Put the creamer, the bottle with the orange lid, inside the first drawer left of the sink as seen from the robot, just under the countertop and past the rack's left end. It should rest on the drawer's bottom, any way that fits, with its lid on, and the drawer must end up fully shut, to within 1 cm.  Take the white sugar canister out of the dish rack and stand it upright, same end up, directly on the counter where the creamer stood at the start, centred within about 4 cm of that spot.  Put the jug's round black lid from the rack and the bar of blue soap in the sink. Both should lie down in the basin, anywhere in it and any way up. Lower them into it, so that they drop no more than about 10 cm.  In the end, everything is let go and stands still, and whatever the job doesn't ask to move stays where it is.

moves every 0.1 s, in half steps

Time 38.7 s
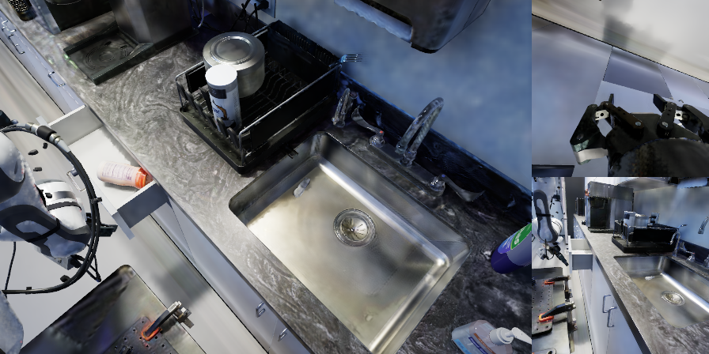C557 R380744367526587543411504546083e400587303

R558522583496490500500
R555522581496490500500
R556522583496490501500
R559522586496490501500
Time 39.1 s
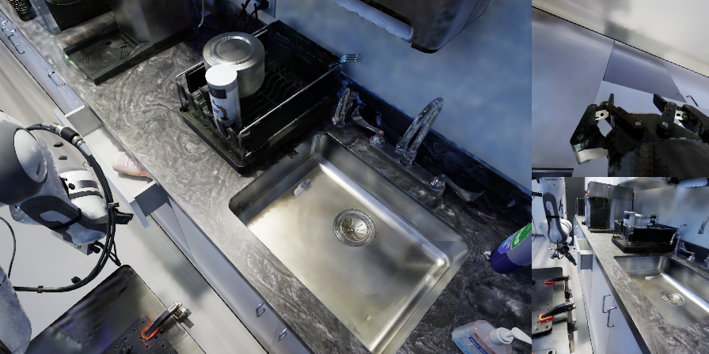C557 R390744376526587542412504547083e405589306

R559522585496488501500
R557522585496488500500
R553522582497488499500
R535522563497490499500
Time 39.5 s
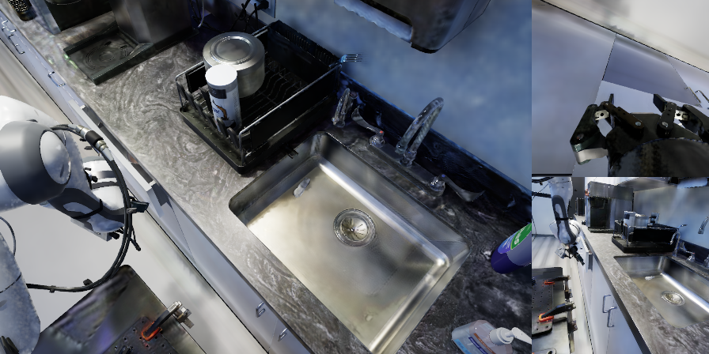C557 R400744385526587542411504546083e410591309

R527522558498490501500
R520522550496490501500
R514524546496490501500
R506524538496490501500
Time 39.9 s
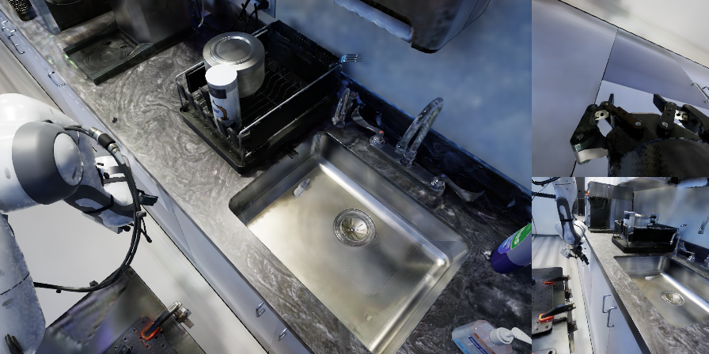C557 R406744390527587542411505546083e413593311

R506524538496490501500
R504524537496490501500
R503524535495490504500
R503524535495490504500
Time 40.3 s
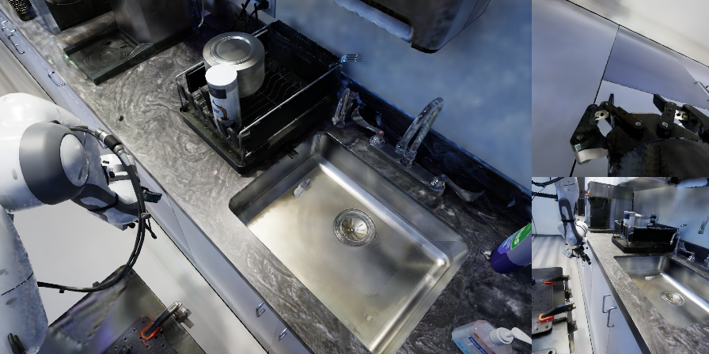C557 R408744393526587542411505546083e415593311

R503522535497492503500
R506522538496492501500
R510522541498492501500
R510522541497490499500
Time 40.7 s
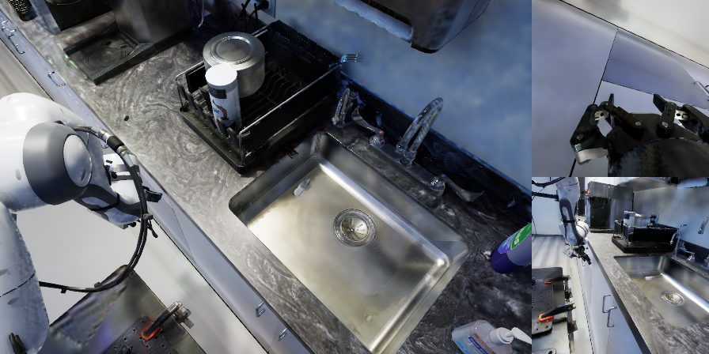C557 R408744393525588541411504546083e415594312

R510522541499490498500
R511520541499490498500
R511520541499492498500
R511520541499492498500
R511520541499492498500
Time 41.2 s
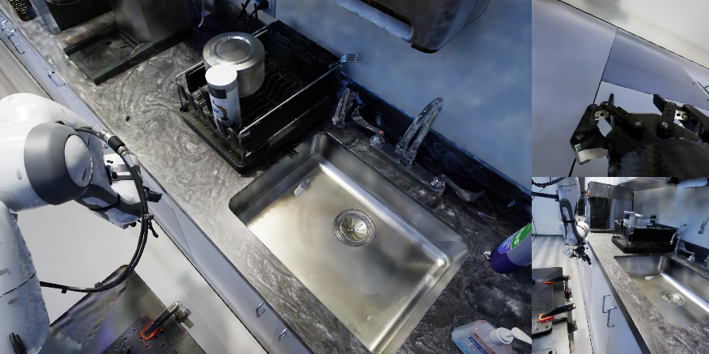C557 R408744393525588541411504546083e415594312

R511520541499490498500
R511520541499490498500
R511520541499490498500
R496492506493488498500
R480464471487484499500
R468432440480482499500
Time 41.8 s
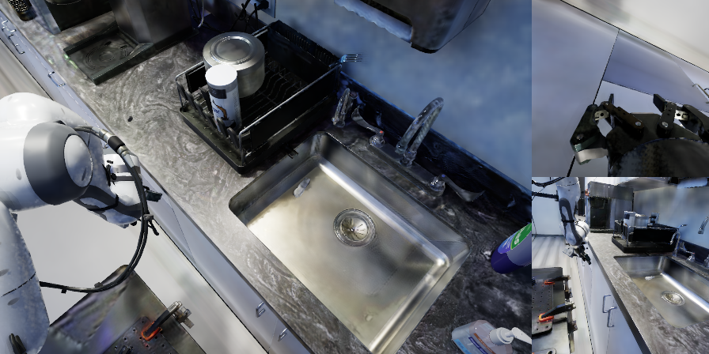C557 R408743392524589539410506543083e416592310

R456404410477482502500
R465378400476488505500
R485362401476492505500
R515352417478498504500
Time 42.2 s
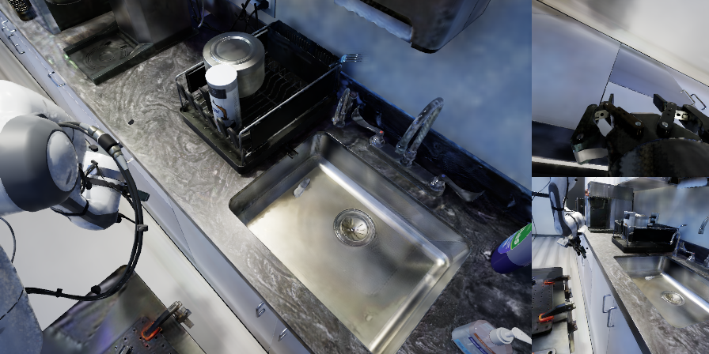C557 R404727381521593530409507541083e420578300

R537348430481502505500
R548348441481506507500
R549350449484508508500
R548352458486506508500
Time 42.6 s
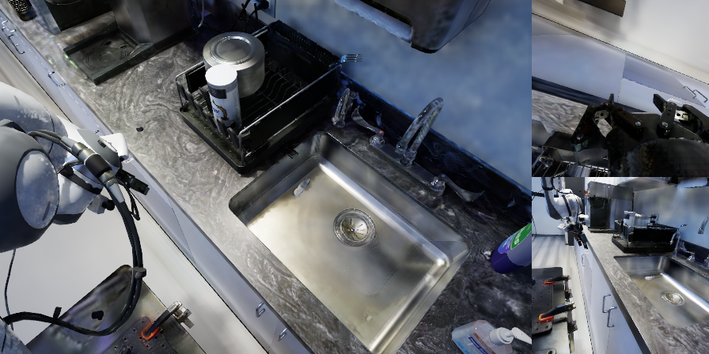C557 R412705374520596520412509547083e427563283

R547354467486504508500
R551356482488500509500
R554358496491496510500
R558364516493492509500
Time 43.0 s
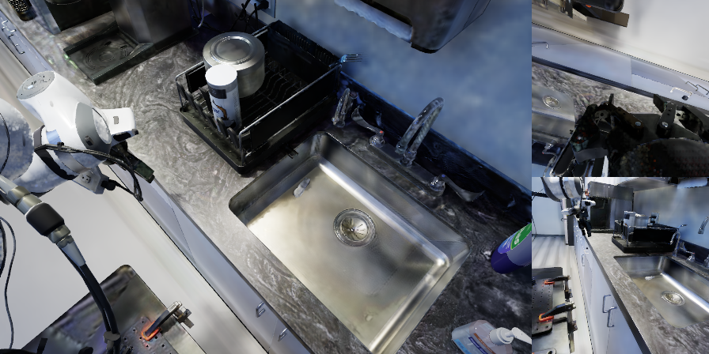C557 R423684371518597513414509550083e427555267

R562370532495488510500
R562376555495484510500
R565382573498480511500
R568392592498476511500
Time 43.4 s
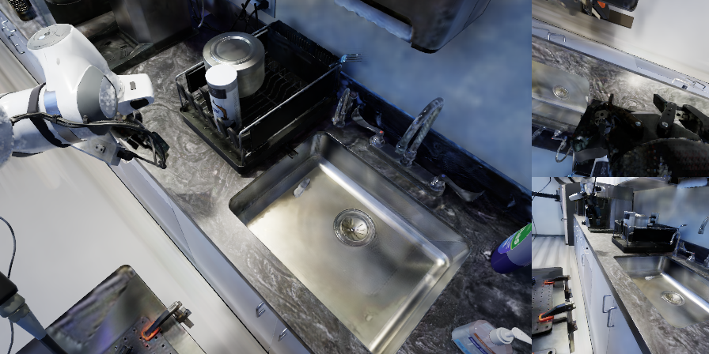C557 R436665374516598511412509547083e427553259

R570400604499472513500
R571406612501470513500
R572412620501470513500
R572418624501470513500
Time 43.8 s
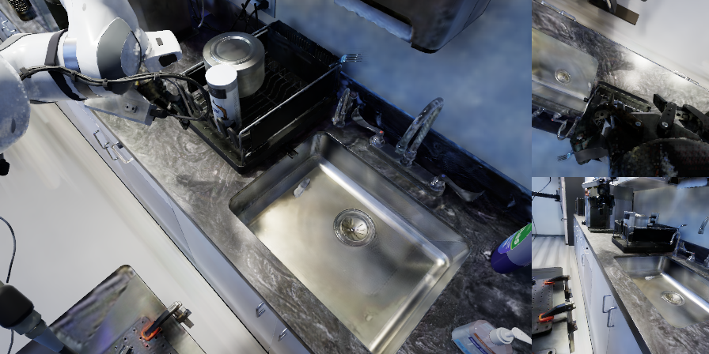C557 R449650384513598512407507537083e430554262

R574420630499470515500
R566432625499472515500
R559444619501474514500
R551458609502478512500
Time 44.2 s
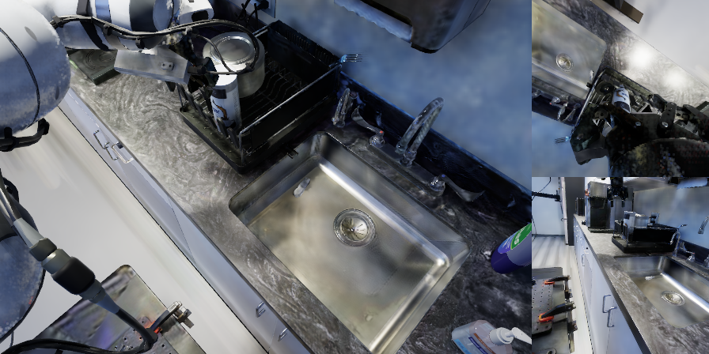C557 R462638395509599512404505528083e436557270

R534472592502482510500
R529486585502484510500
R524496579504486509500
R525502574503488507500
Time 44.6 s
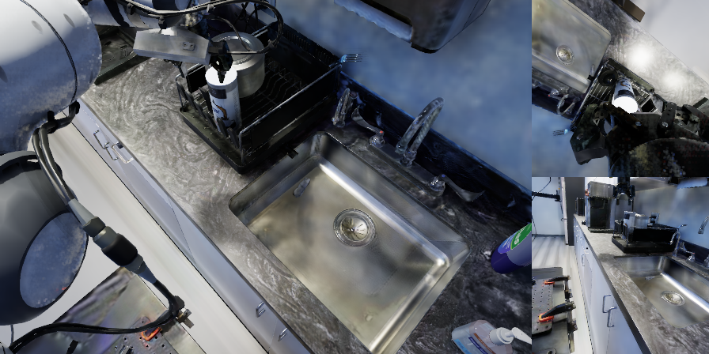C557 R468635402507599512403503525083e440560277

R522504569503490507500
R519504561503490507500
R516502558505490507500
R512502553504490505500
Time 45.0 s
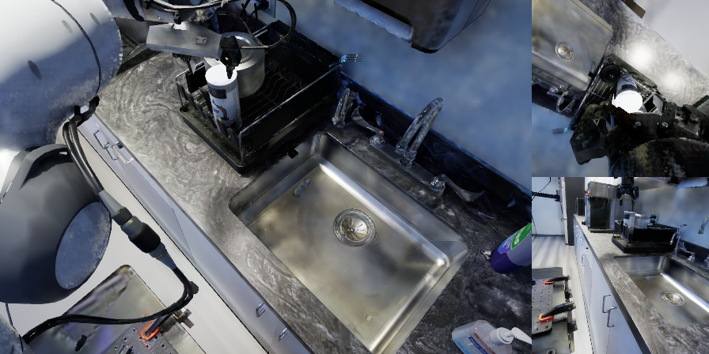C557 R471636406505599512403502524083e442563281

R510502552504490505500
R509502550504490505500
R511502549504490505500
R508504544504490505500
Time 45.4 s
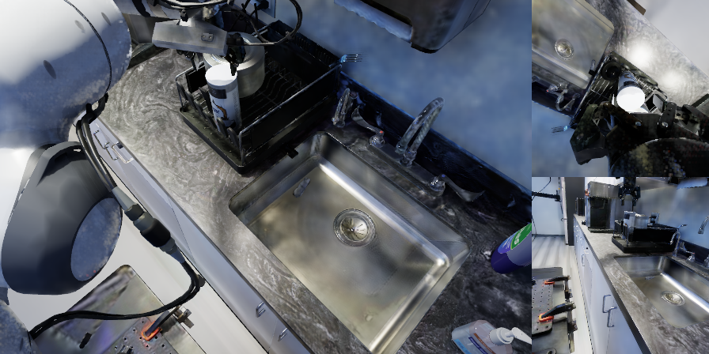C557 R473635408505599512403502523083e443564283

R503504542504490505500
R499504537503492503500
R497504536503492503500
R494502534503492503500
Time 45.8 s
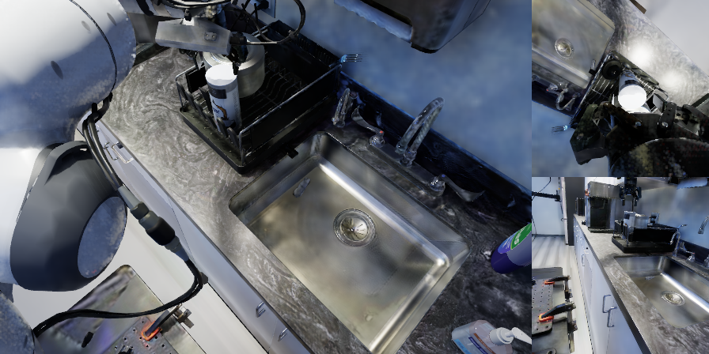C557 R474635409505599512403502523083e444565284

R494502534503492503500
R493502533503492503500
R495500526503494503500
R496496517
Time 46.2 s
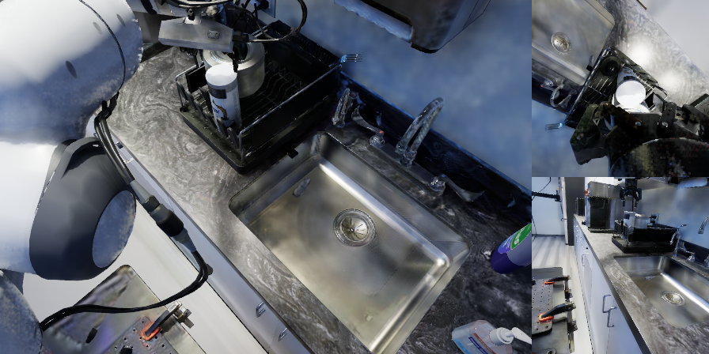C557 R474637412503599513402501520083e445567287

R498494507
R500494500
R500496496
R500498496
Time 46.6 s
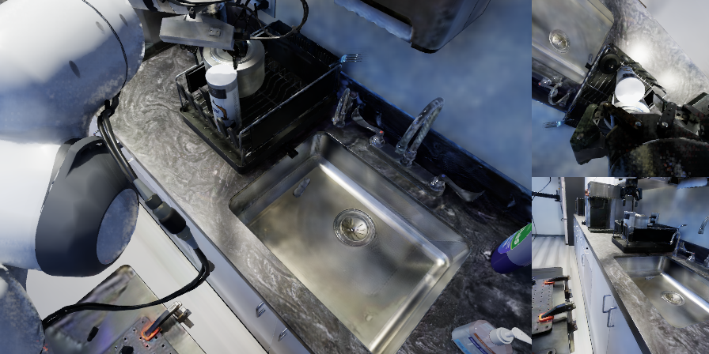C557 R474636413503599514402500519083e445568287

R500500494
R500500494
R498500494
R498500494
R498500494
R500500494
R500500494
R500500494
R500500494
R498500494
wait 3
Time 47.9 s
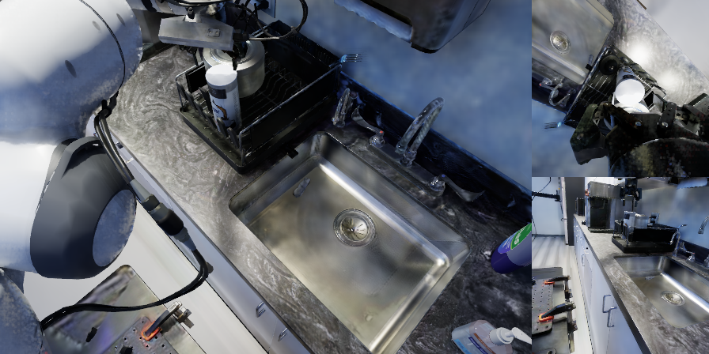C557 R473636412503599513402500519083e445567287

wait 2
R501500504
R501500504
R509508507
R515514511
R513530512
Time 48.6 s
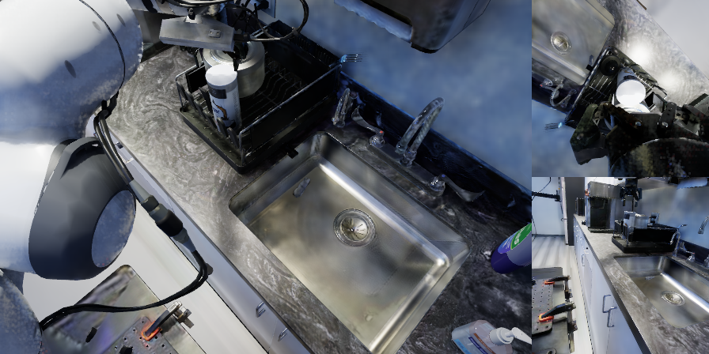C557 R474636412503599513402500520083e445567287

R510546513
R506542515
R506544515
R505540513
